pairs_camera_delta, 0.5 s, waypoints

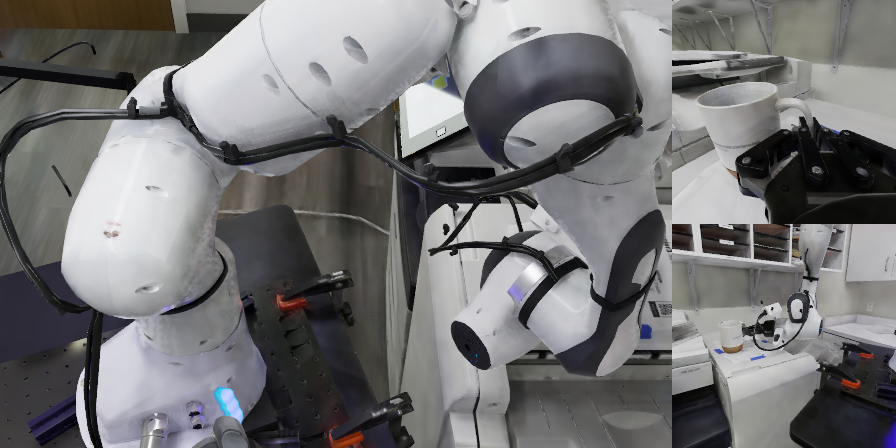R 431 24 1009, 79 -37 49, 61 58 -54, 11. Camera 839, 0 -67 -74

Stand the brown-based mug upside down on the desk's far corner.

position x=-50 y=-62 z=-82 rotation rx=-13.1 ry=-7.2 rz=-37.3 grip=-10
